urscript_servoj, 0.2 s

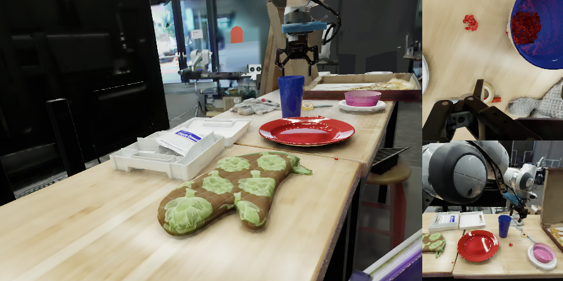R joints -13 23 -7 -87 6 105 18, 622 -196 139, -9 9 -99, 64 77 2, 88. Camera -78 585 270, 82 -47 -32, -52 -85 -9
servoj([-0.2216, 0.4096, -0.1259, -1.5264, 0.1056, 1.8377, 0.3100])
rq_move(1)

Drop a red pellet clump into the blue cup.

servoj([-0.2212, 0.4501, -0.1268, -1.4734, 0.1049, 1.8015, 0.3488])
rq_move(0)
